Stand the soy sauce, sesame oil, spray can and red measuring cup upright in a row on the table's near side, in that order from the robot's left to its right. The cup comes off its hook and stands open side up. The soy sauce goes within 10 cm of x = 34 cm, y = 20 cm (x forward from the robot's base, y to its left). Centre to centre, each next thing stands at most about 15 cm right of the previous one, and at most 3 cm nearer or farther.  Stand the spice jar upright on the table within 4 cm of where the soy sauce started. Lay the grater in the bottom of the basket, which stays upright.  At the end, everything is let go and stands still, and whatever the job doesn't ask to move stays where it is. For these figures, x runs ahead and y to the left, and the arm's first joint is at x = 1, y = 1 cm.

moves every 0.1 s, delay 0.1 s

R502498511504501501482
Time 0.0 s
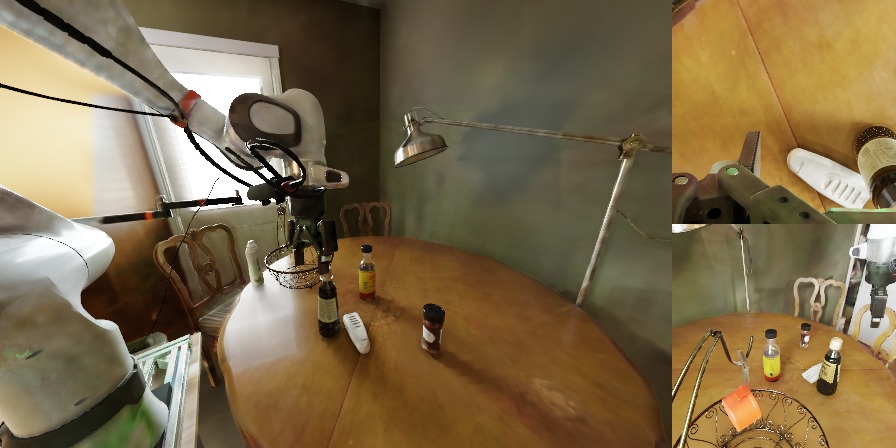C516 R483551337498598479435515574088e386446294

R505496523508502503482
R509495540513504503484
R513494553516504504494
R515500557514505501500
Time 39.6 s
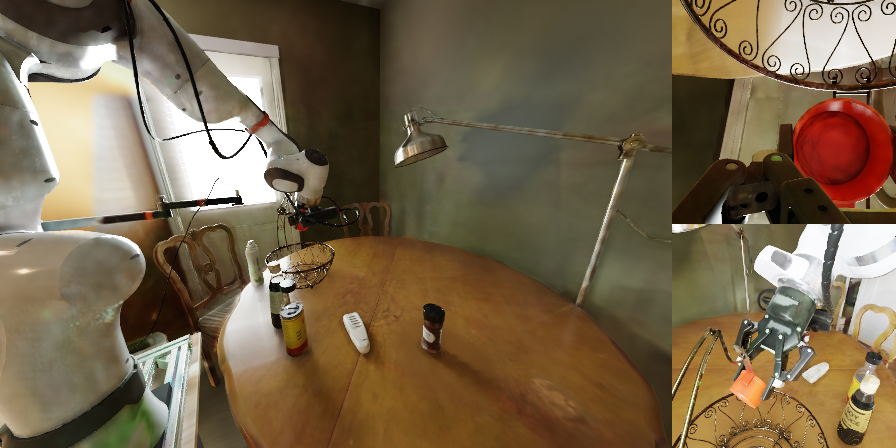C516 R461552439471574561415509449054e411448321

R515473478493499495490
R515475477494500496490
R515477476494500496490
R509483480496500498490
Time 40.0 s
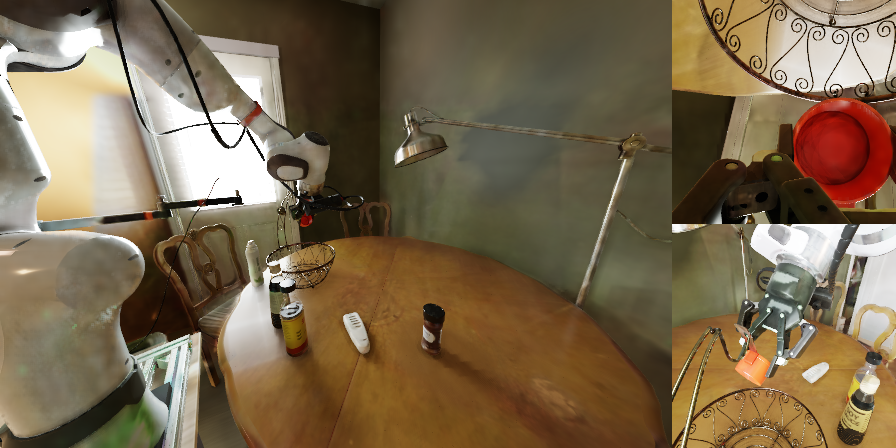C516 R466546435476580555416511447054e412447316

R504489485
R498494488
R496497490
R495498490
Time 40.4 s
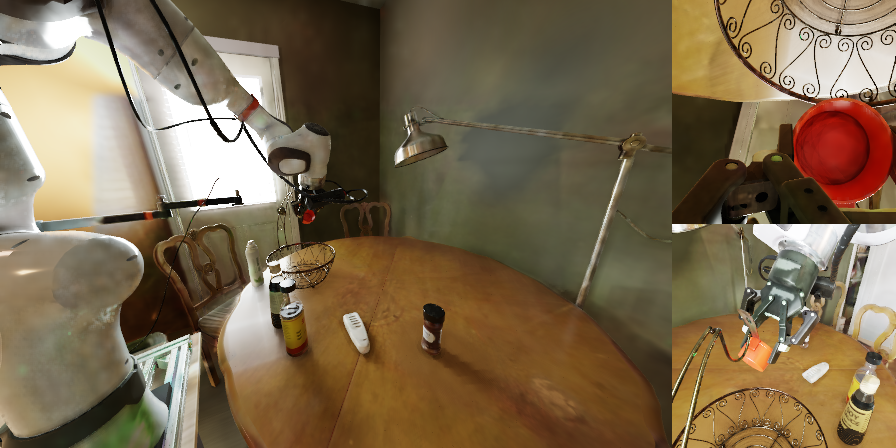C516 R469543433478581554416513447054e412446313

R495498490
R495497491
R496497492
R497499494
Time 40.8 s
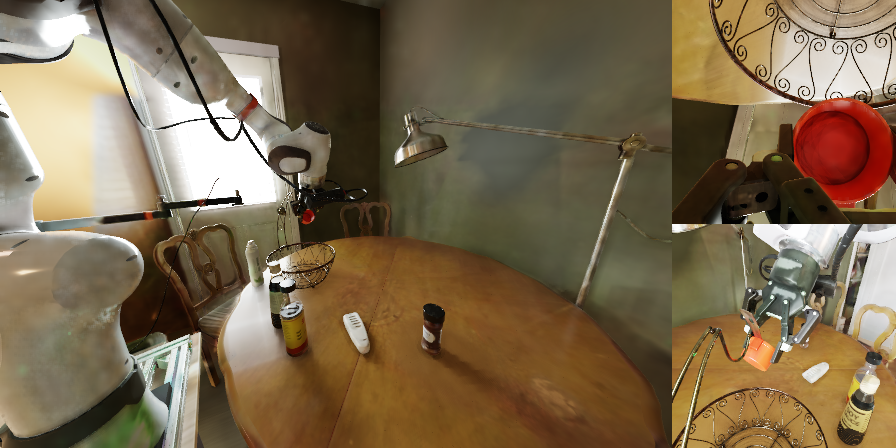C516 R468543432477582553416511446054e412446312

R498500496
R499502498
R499502499
hold
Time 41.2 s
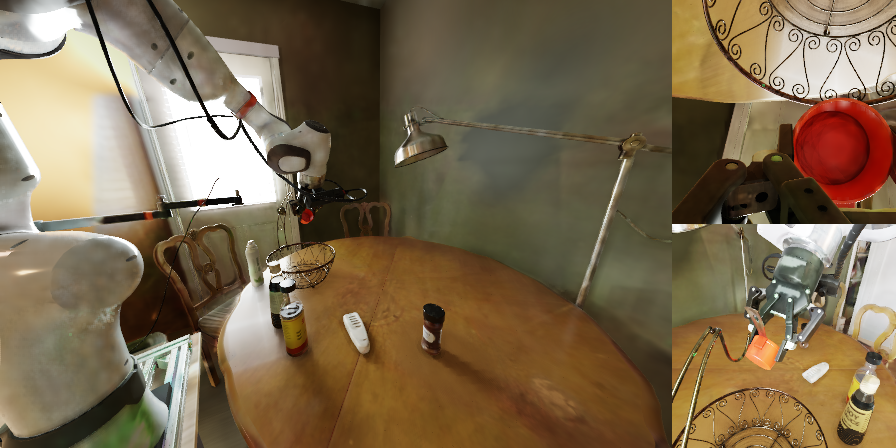C516 R468542430476581553416511446054e412446311

hold
hold
hold
R501500501
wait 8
R509500492494502501490
R516501482488505503490
R522503468486511504490
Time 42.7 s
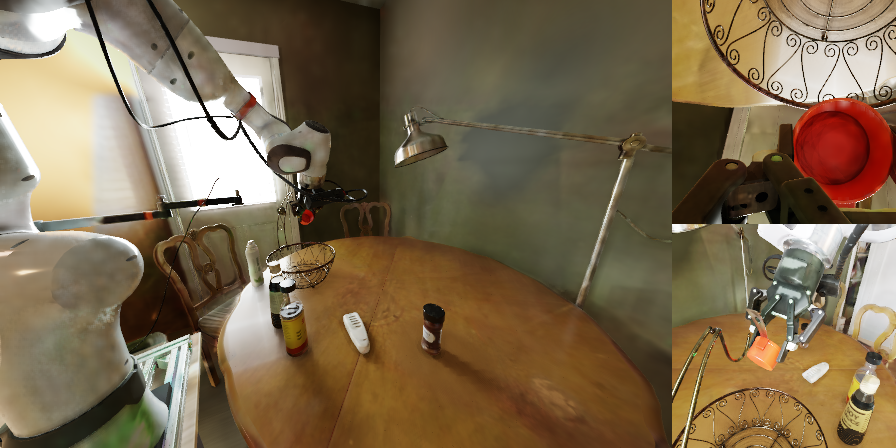C516 R468543429477583551416509446054e412446310

R527505458486515504490
R525509449488519502490
R520512442491520501490
R510513445493522503490
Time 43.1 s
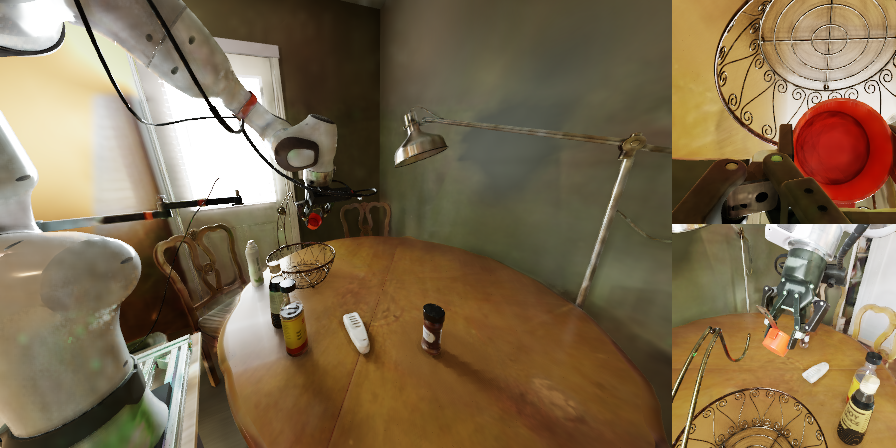C516 R477546417483589541409502458054e412446308

R504513451494523505490
R499513458494525507490
R498514461494525508490
R499515463493526508490
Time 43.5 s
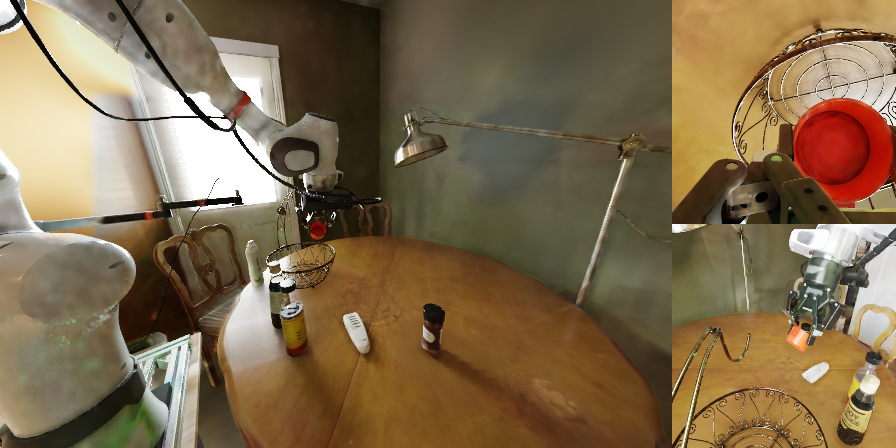C516 R481550402487592537402495480054e411445299

R500516462493526508490
R501516462493527508490
R501517462493527508490
R501517462493527508490
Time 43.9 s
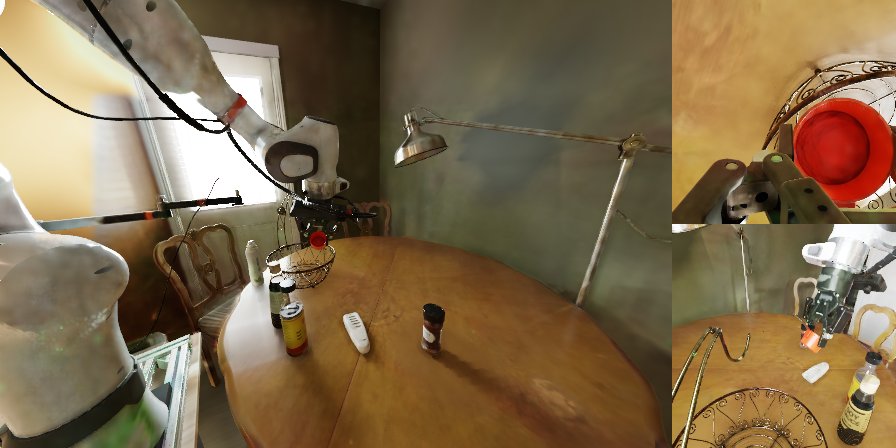C516 R482555391488594533401485506054e410445295

R501517462493527508490
R501516462492527508490
R501516462492527508490
R501516462492526508490
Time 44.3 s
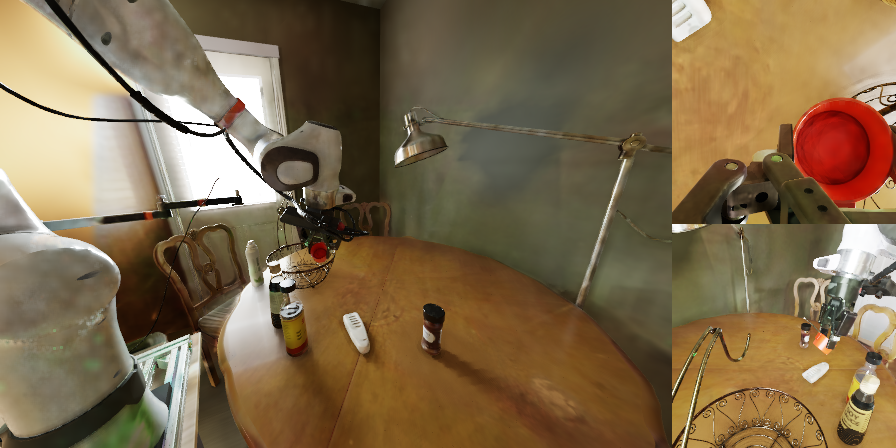C516 R483561380488595529408479532054e408445293

R501516462492526509490
R500516462492526509490
R500517461492526510490
R499517461491526510490
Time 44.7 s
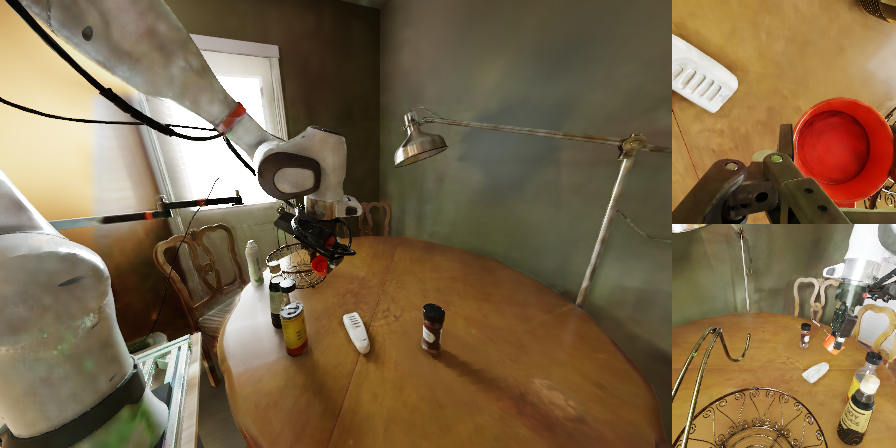C516 R485566369488596525421475556054e407445293

R500518460491527510490
R501519460490527510490
R501520460490526511490
R501520460490526511490
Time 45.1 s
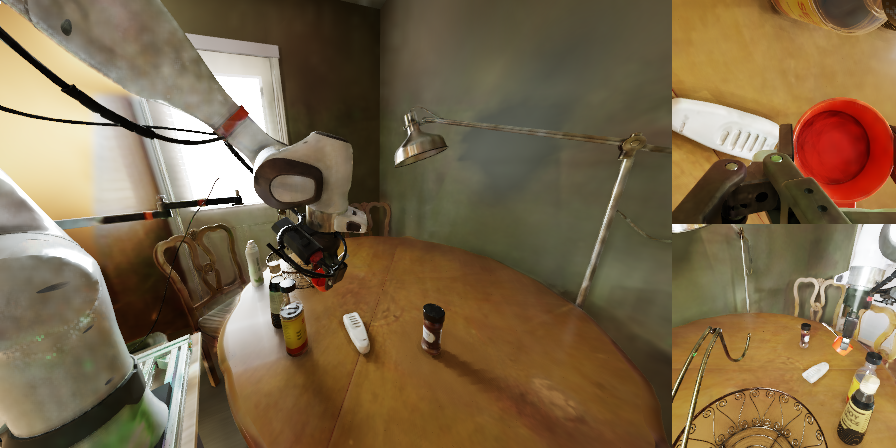C516 R486571358485596522441473576054e407445293

R502520460490526511490
R502521459490527511490
R502521458490527511490
R502521458490527511490
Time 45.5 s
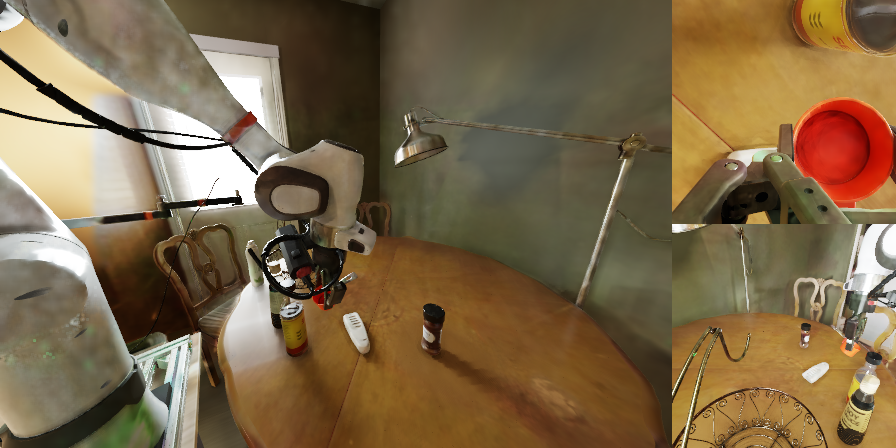C516 R487576347482596519464476590054e408445295

R501520459490526511490
R502520459490526512490
R502519460490527512490
R504519460490527512490
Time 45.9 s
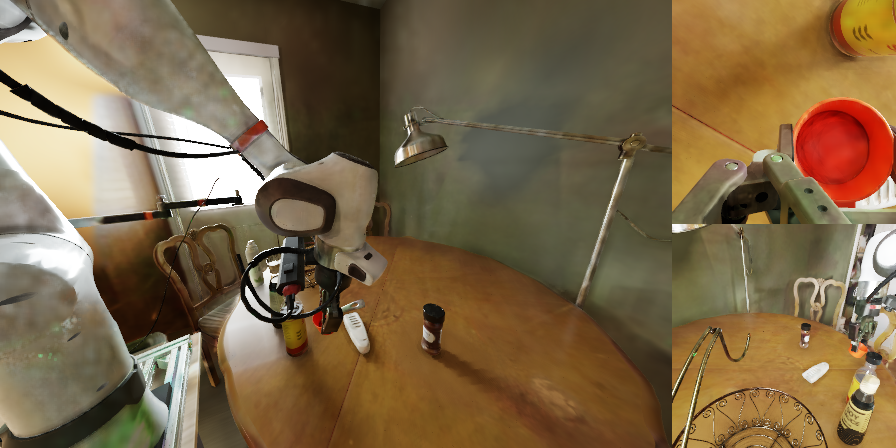C516 R488582335478596516490481598054e411445298

R505518461491527512490
R506518462491527512490
R506518463492528512490
R507520465493528512490
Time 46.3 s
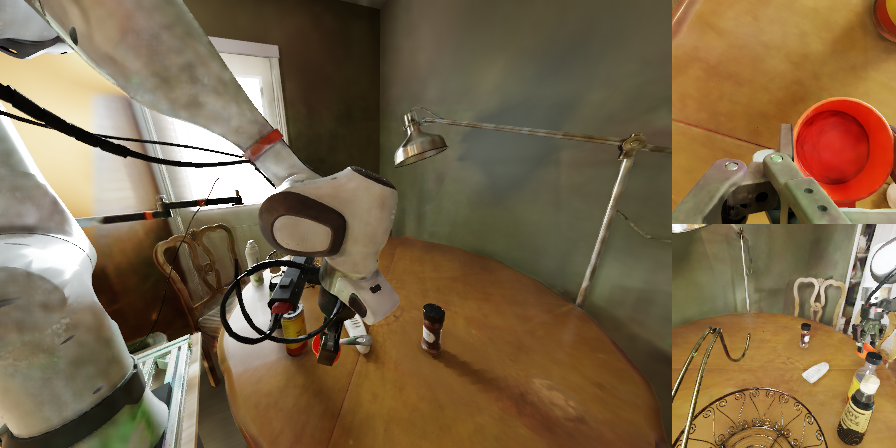C516 R488587323473595514517490598054e416446301

R508522466493528512490
R510529467497528512490
R511534467500528512490
R510540473501522510490
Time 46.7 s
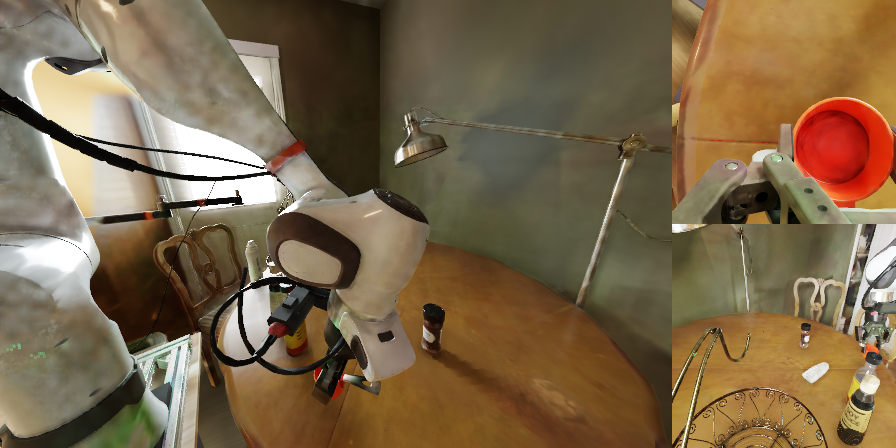C516 R490593313469593518543497590054e424449307

R509543479501514508490
R507540490501507506490
R505537498501504505490
R504530503501502504490
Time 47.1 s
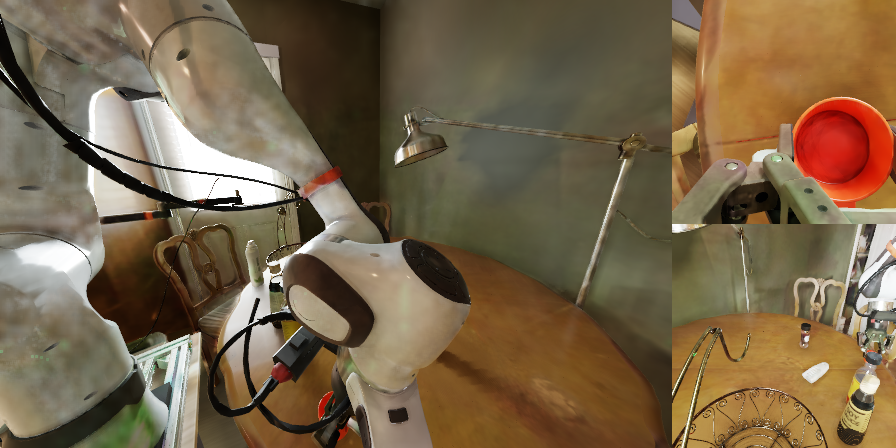C516 R491604306467592523556500583054e435454314

R504525503501502502490
R505519503
R505515502
R505512501502502500490
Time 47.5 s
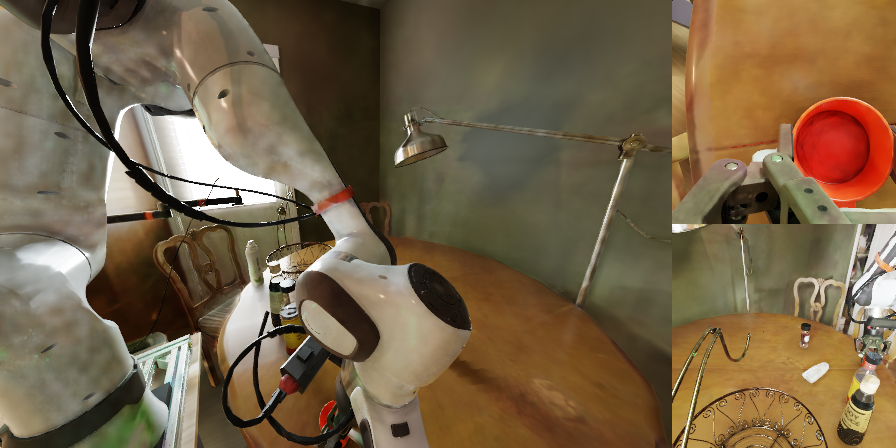C516 R491610307465591522556502583054e441458318

R505511501503502500490
R504510501503502500490
R504509501
R503508502
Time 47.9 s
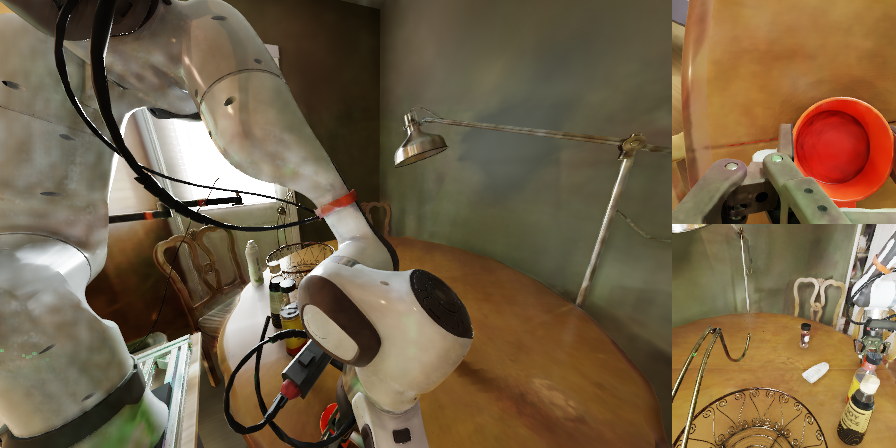C516 R491611306465591522556501583054e442459319

R503507502
R503506503
R504506503
R503506501
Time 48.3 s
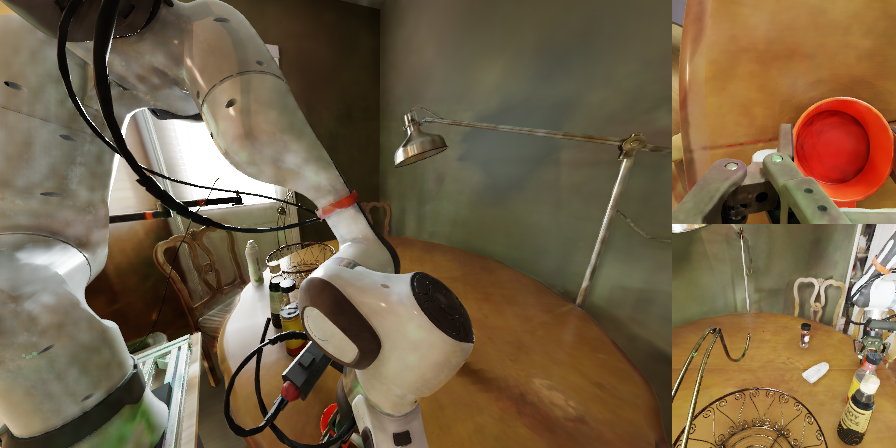C516 R492612307465591523556501583054e443460318

R502504500
R501504500
R500504500
R500504500
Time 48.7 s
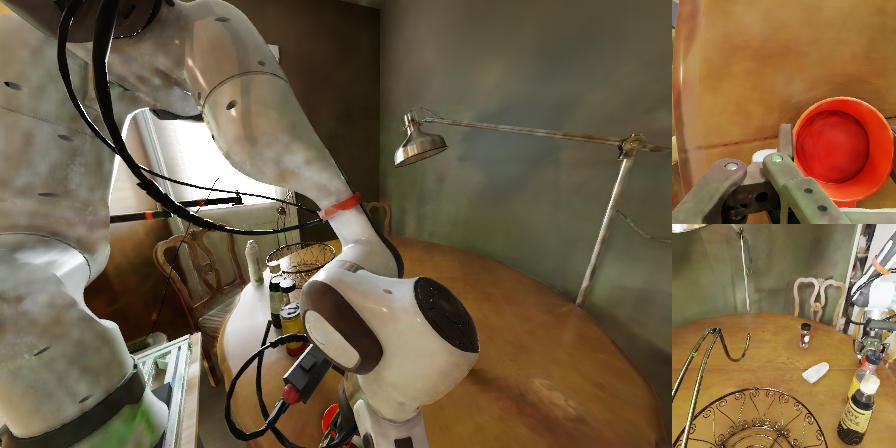C516 R492612307465590525558500582054e444460318

R500504500500500501525
R500504500500500500525
R500504500500500500525
R500503500499499500519
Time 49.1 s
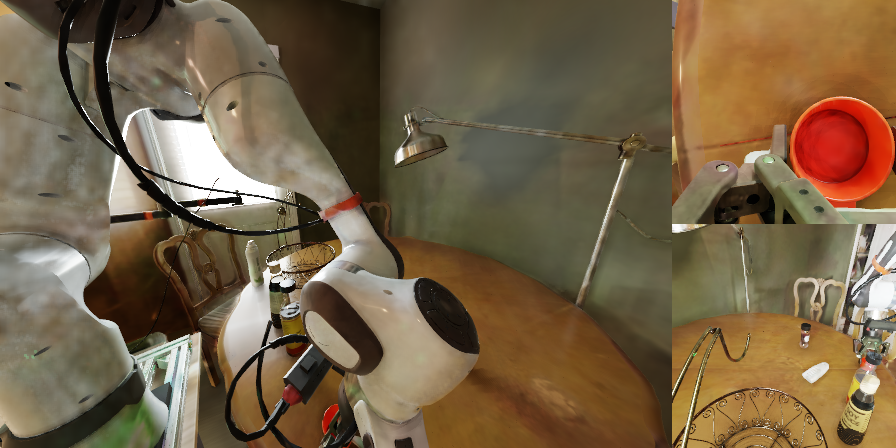C516 R492612307465590525558499582065e444460318

R500502500499500500509
hold
hold
R500498501
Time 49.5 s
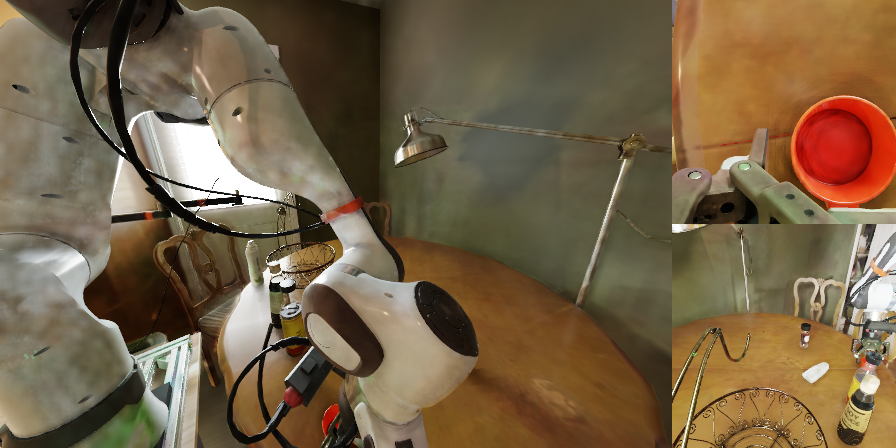C516 R492613307465591524557500582080e445461318

R500498501
R500498501
R500498501
R500498501
R504486498
R509474495
R512463492
R512455490
R507459495500493501500
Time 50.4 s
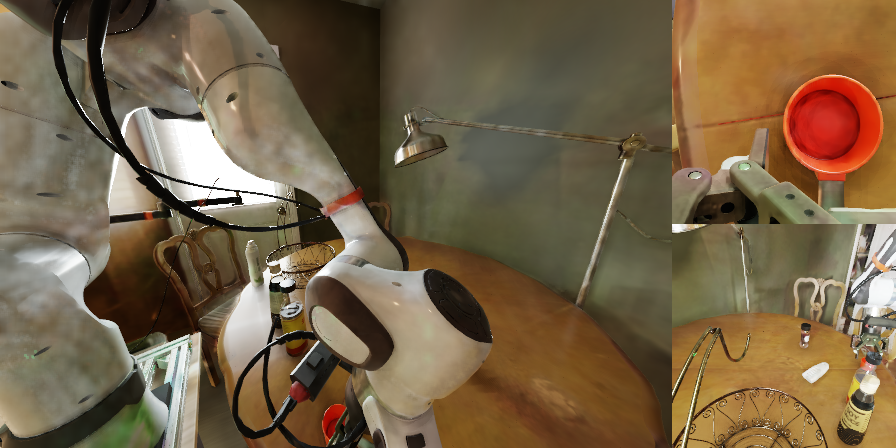C516 R496609305467591524557500582080e443459317

R503466499499487499500
R499476505498481498500
R496482510498477497500
R496488513500475496500
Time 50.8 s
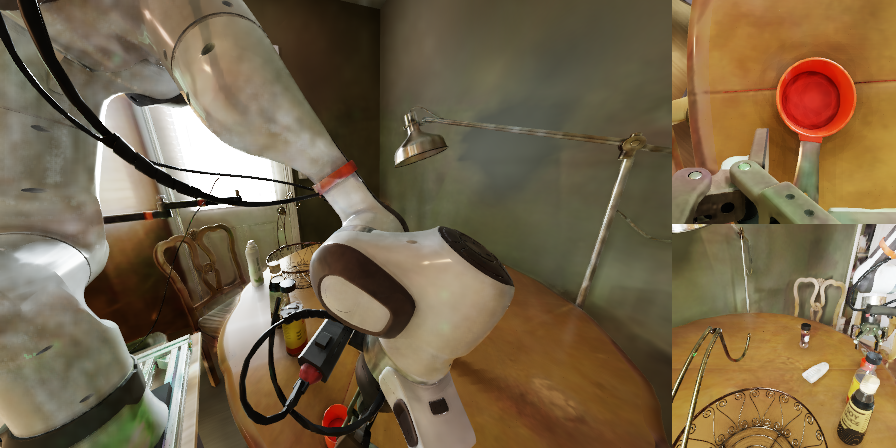C516 R500600305467593519548498588080e437455314

R496492514502473495500
R496495514503472493500
R495497514504472493500
R495497515504472493500
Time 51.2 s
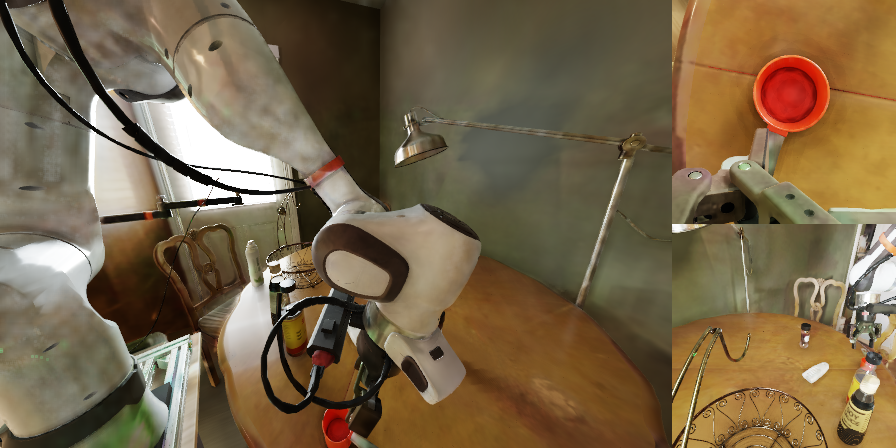C516 R502597310469594513524495597080e434454315

R495496516505472493500
R495496516505472493500
R495496516505472492500
R495496516505472492500
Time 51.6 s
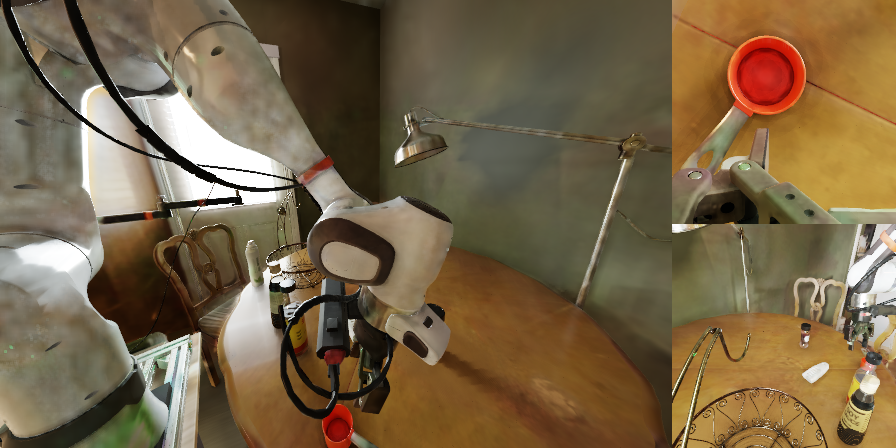C516 R503597316473596509498490599080e432453314

R495496516505472492500
R495496516505471493500
R495497516504471493500
R496497516504471493500
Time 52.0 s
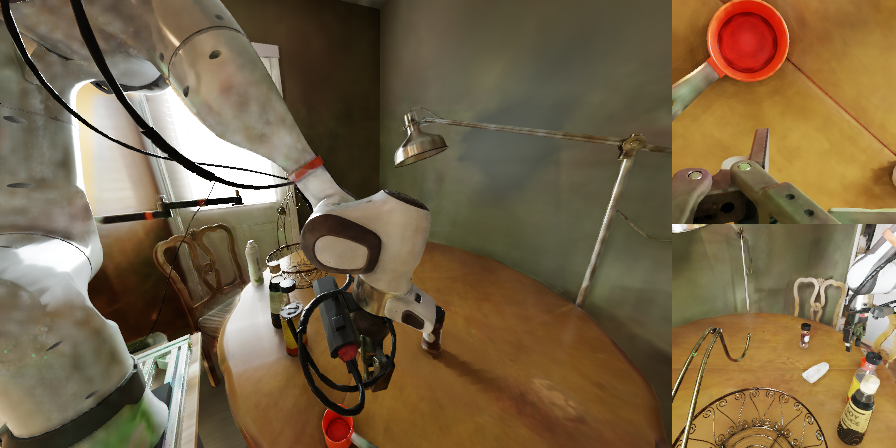C516 R504596322479597508471486595080e430452314

R496497516504472492500
R496497516505472492500
R495497515505471493500
R495497515505471493500
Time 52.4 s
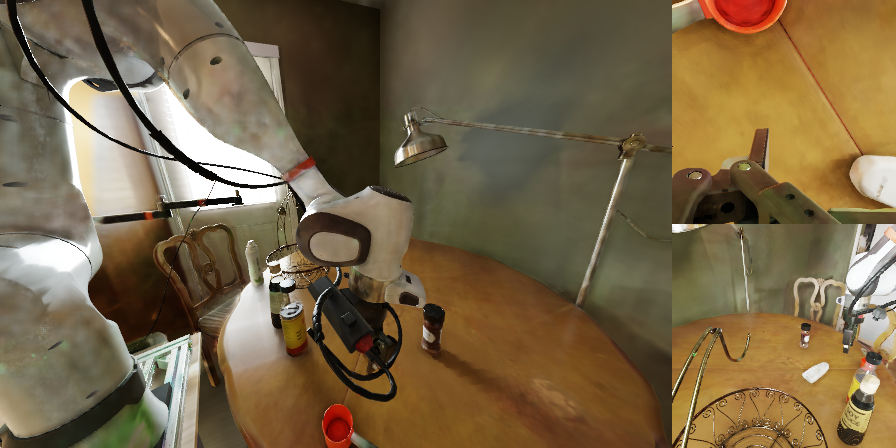C516 R505596328485599508446485583080e428451314

R496497516505472493500
R496497517505472492500
R496497518505472492500
R496497518505472492500
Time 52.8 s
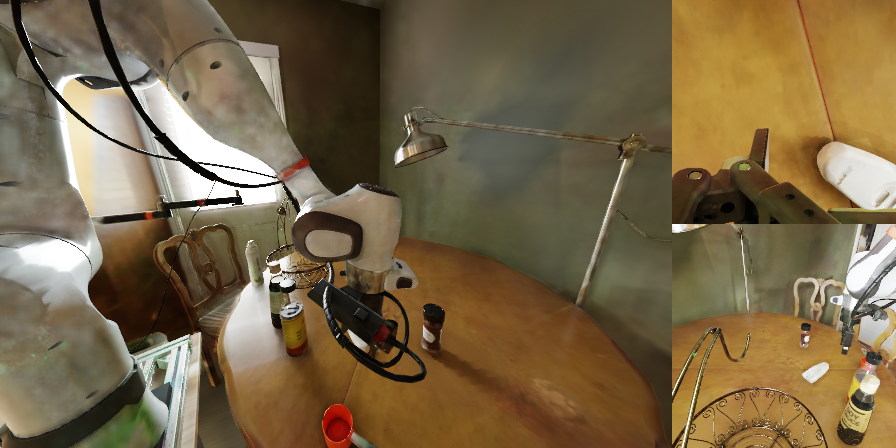C516 R507595333490599508425487565080e427450314

R496497519506472493500
R496498519506473493500
R496498519506473493500
R496498518505473493500
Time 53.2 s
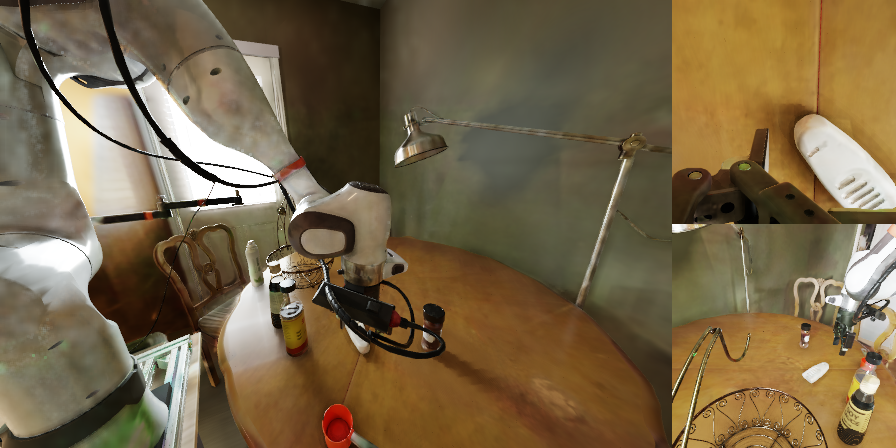C516 R508594340495599511410491542080e426450315

R496498518505472493500
R497497518506472493500
R497497517506472493500
R497497516507472495500
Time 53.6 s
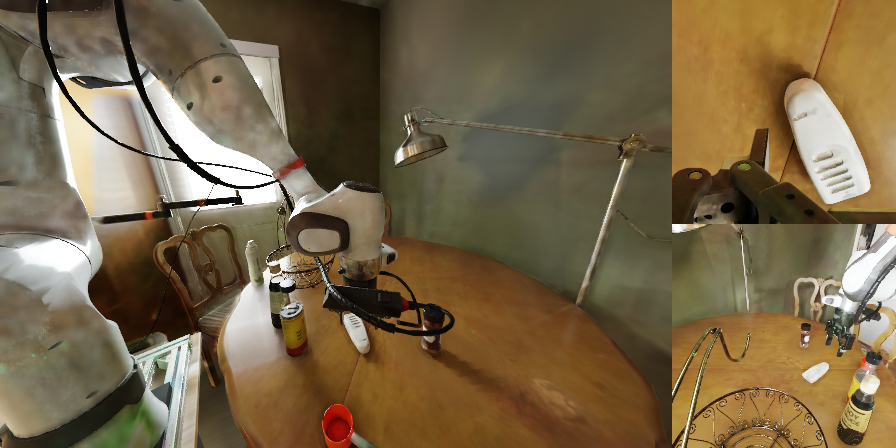C516 R508594346499599515401496516080e426450315

R497498516507472497500
R498497516508473499500
R499497518508473500500
R499498513506480501500
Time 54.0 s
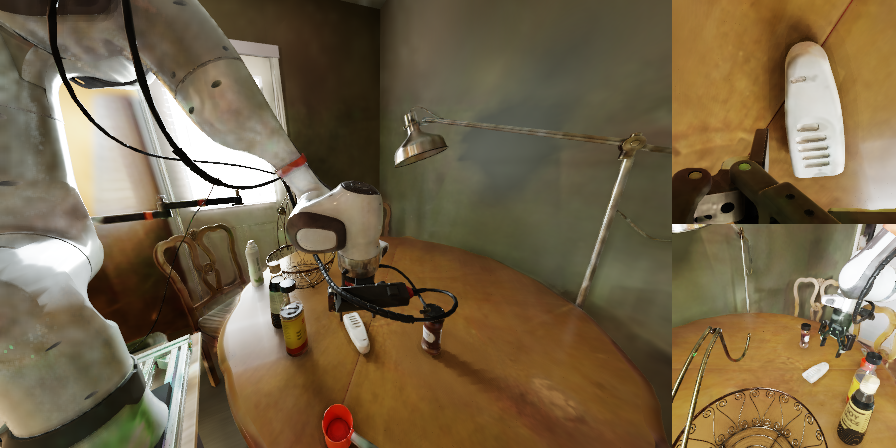C516 R508593351498598522401501490080e425450316

R500500507504487502500
R499503503502492502500
R499504501501495502500
R498504501501496502500
